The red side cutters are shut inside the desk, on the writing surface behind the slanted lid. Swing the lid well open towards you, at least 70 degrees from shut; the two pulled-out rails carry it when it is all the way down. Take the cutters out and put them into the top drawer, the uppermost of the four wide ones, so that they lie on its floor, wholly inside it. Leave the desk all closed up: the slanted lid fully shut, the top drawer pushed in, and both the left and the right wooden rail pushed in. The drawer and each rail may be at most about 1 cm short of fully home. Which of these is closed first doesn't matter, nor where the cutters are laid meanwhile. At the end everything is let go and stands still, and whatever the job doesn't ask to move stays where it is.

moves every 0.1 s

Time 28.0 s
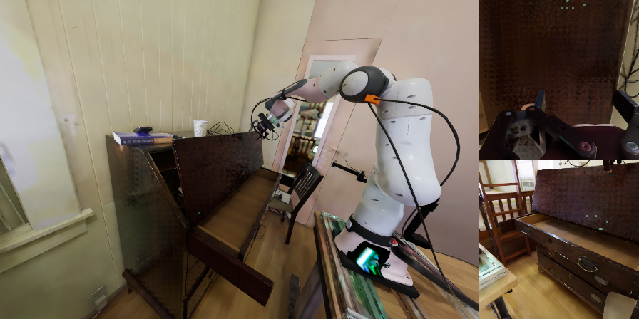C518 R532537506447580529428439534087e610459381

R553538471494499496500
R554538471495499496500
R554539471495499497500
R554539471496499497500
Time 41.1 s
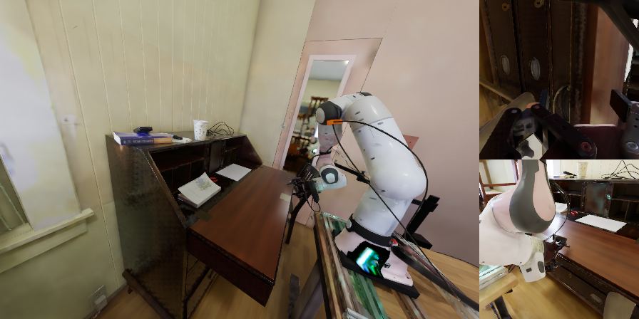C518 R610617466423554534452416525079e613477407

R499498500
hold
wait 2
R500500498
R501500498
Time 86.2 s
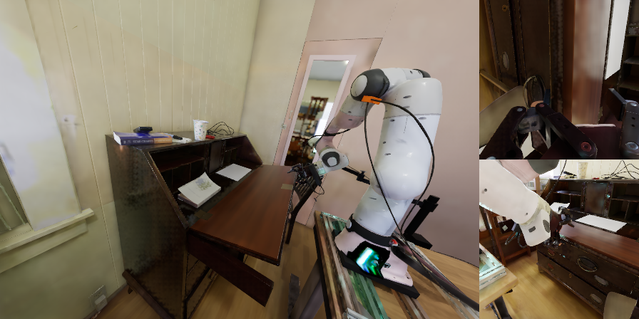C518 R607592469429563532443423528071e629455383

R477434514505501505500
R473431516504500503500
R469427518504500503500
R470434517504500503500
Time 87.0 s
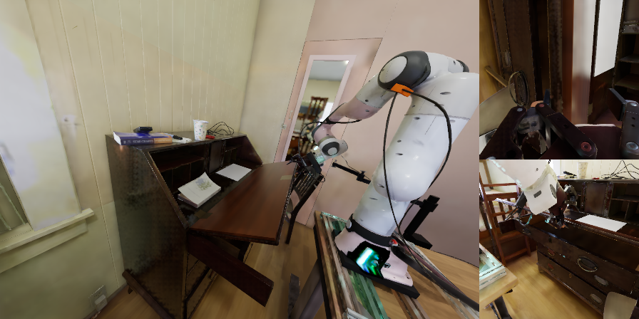C518 R603578471435569530438428532071e637449369

R461434521504499503500
R464440520505499504500
R458435522504499502500
R461441521504499504500
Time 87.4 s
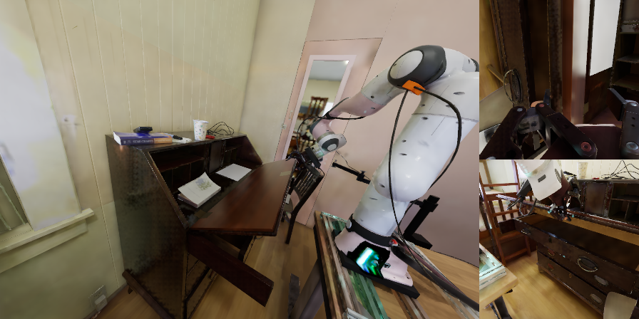C518 R600572472437572530436431533071e639448365

R455436523504499502500
R458442522504499504500
R453438524504498502500
R456445523504498503500
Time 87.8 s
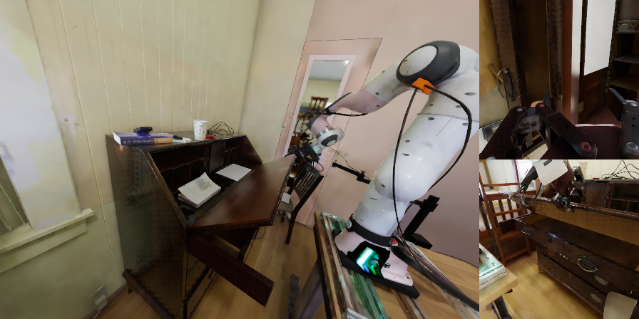C518 R596565474439574529434433534071e641448362

R451442525503498501500
R456449523503499502500
R450446525503499500500
R446444528502499498500
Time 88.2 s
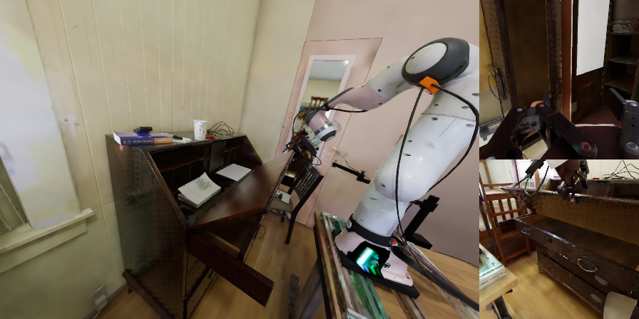C518 R591558477441576527433435535071e641448360

R451451525503499499493
R447451527502499498493
R444453528501499497495
R440455529500499495495
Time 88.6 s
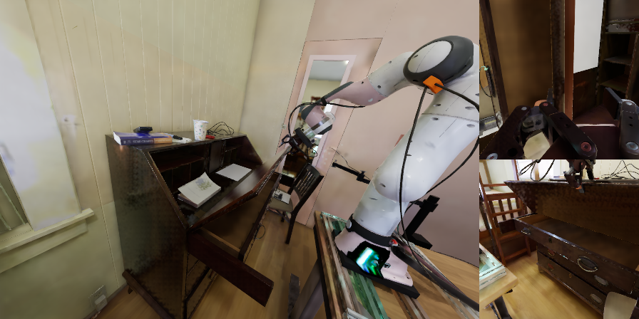C518 R584549481445579526430439536064e640447359

R437456530500498495495
R436460531499498495490
R436465531499498495495
R437471530498499495491
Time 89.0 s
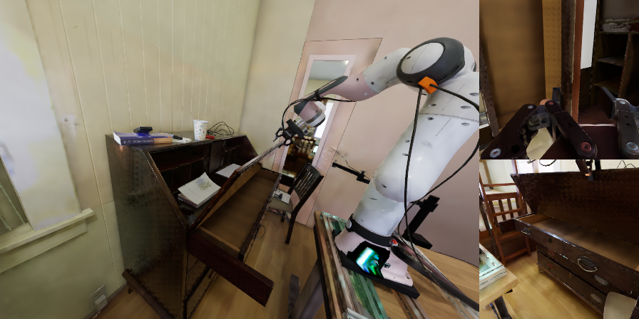C518 R574541485449583525426444537054e636448362

R437476530498499495495
R440482528498499495492
R443487527498498495500
R455492521498498496500
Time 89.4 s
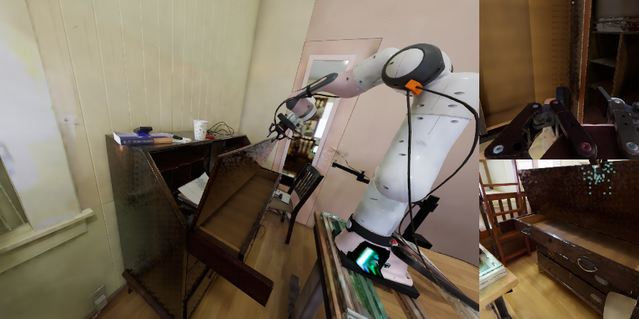C518 R561535492454586523423449538046e630449368

R459496519498499496500
R464498516499499496500
R466500515499499496500
R470501513499498497500
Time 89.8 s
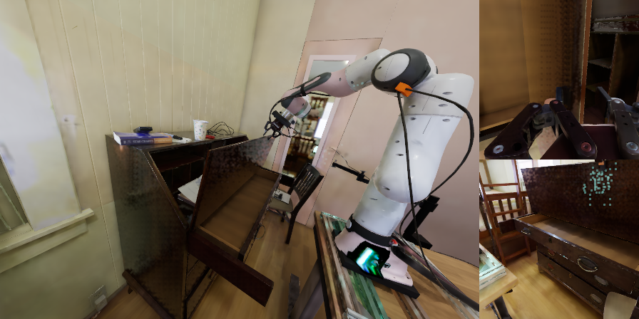C518 R555533495456587522422451539046e626451371

R473502512499498498500
R475503511499498498500
R477504510499499497500
R477504510499499497500
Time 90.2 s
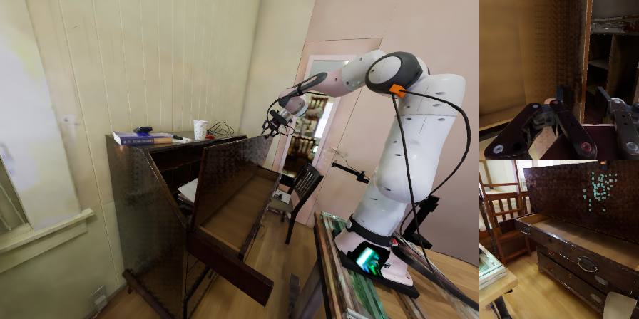C518 R551532496457588521421452539046e623452374

R477504510499499497500
R478504509499499497500
R481505507500498497500
R484505506
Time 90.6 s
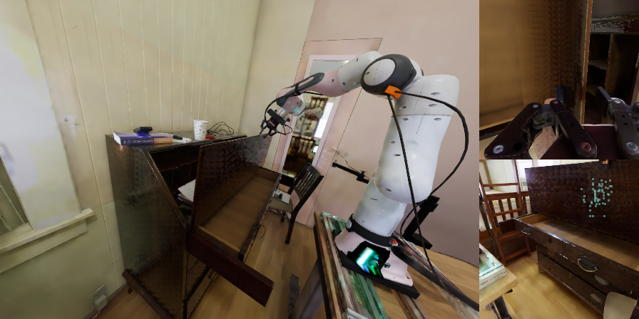C518 R549532498458588521421453539046e621453375

R487506505
R489506504
R489506503
R489506503
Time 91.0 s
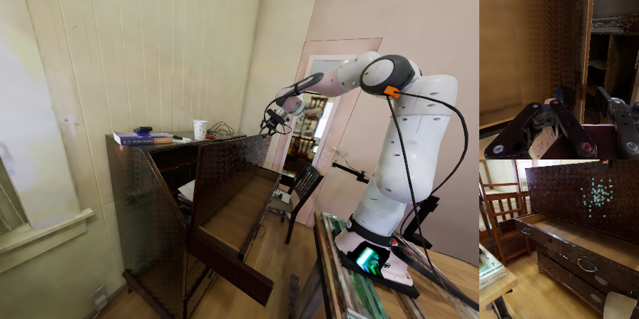C518 R548532498458589521420454539046e621453376

R490506503
R493506502
R496506501
R500504500
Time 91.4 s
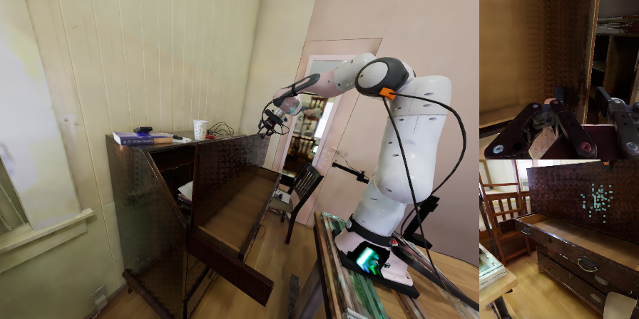C518 R545533499459589520419455538046e619455377

R502502499
R503500498
R503499498
R503499498
R503499498
R503499498
R503499498
R503499498
R503499498
R496498501
R490498504499501500500
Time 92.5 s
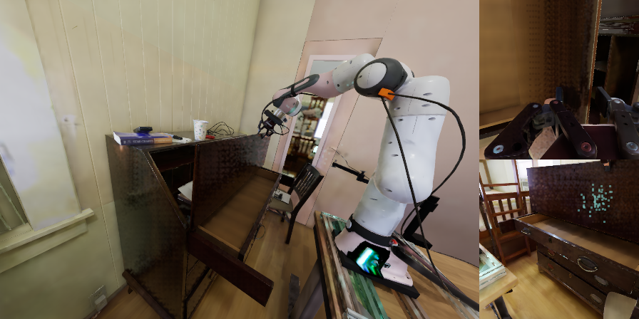C518 R545534499460589520419455538046e618455378

R483500508
R477502511499500499500
R470508515500500499509
R464513518501500499509
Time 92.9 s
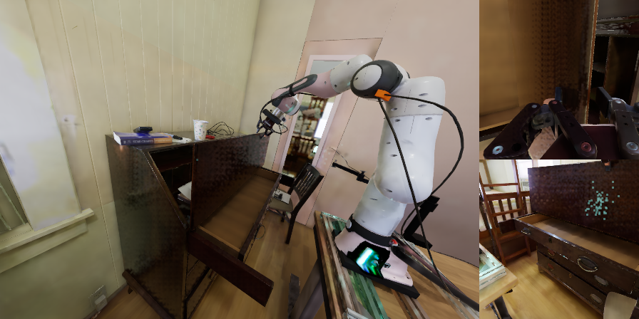C518 R542534500460590519419456539051e616456380

R460519520501500499517
R458523522501500499509
R457527524501500500518
R457528525501500500510
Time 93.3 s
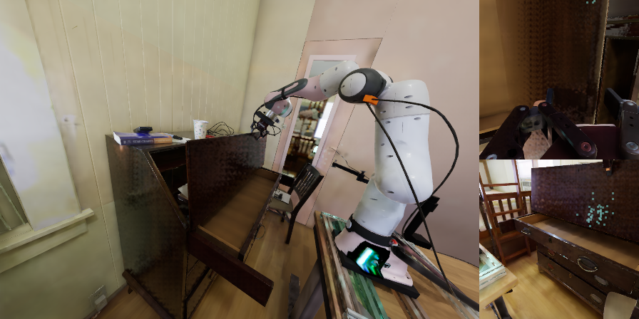C518 R533539504462591518418458539071e610461385

R457529525501500501518
R458528525501500502509
R459527525501500502510
R460526525
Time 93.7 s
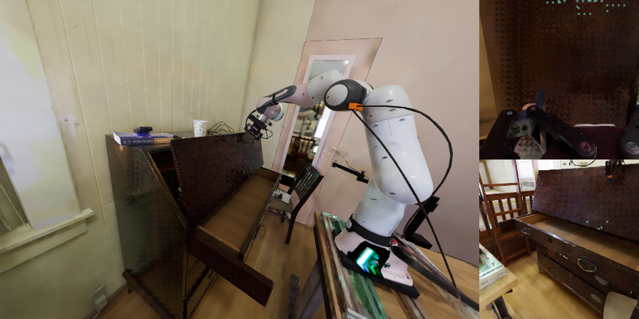C518 R523547508462591518418458539086e603469391

R464526522
R470527520
R476527517
R480528515
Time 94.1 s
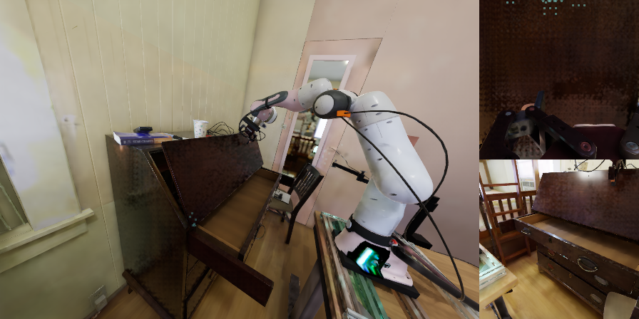C518 R513551513461590519419456538087e597476396

R486526512
R491524510
R495522507
R498520506
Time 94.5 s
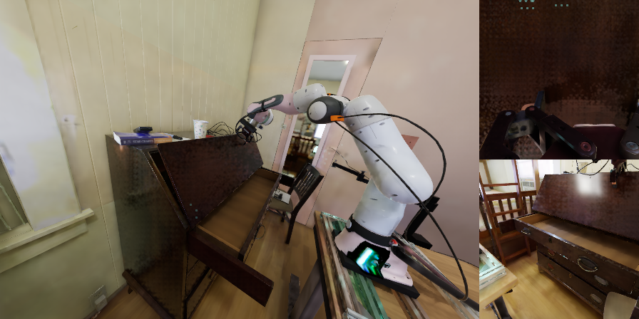C518 R509554515460589520419455538087e595481399

R499519505
R500518505
R499515505
R499513505
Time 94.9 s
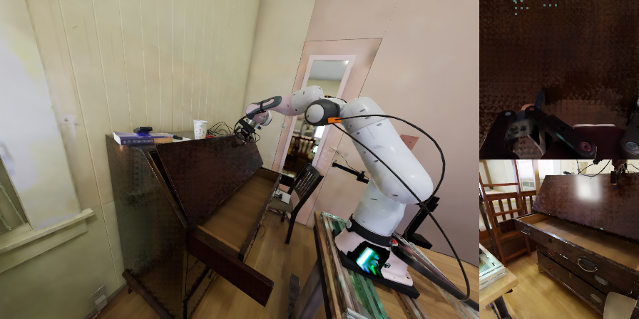C518 R507555516460590520419456538087e593483400

R498511506
R496510506
R494507507
R493504508
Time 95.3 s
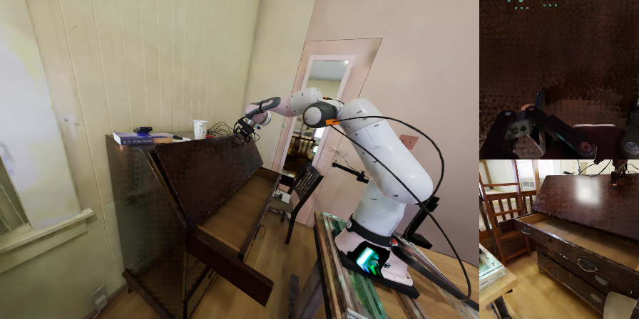C518 R506556516461590519418457538087e593486401

R492501508
R491497509
R491493509
R493491509
